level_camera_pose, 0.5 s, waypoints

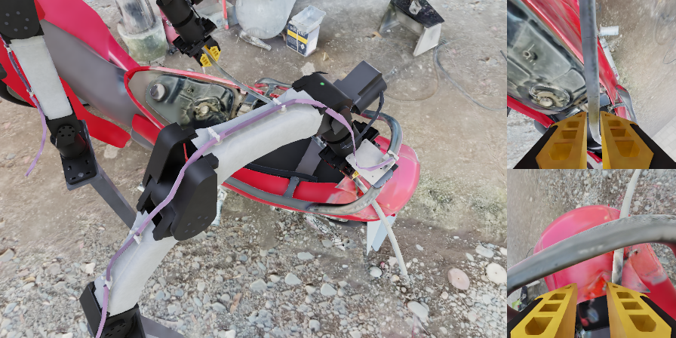R 225 552 357, 57 82 -2, -69 47 -55, 27. L -111 547 678, 37 92 9, 77 -36 53, 11. Camera 1292, 0 85 53, 100 0 0
R556638339557582498431547445027 L472637420537592509577464553011

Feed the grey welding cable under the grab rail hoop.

R550622338559580510435555448055 L472637419536593509577465554000
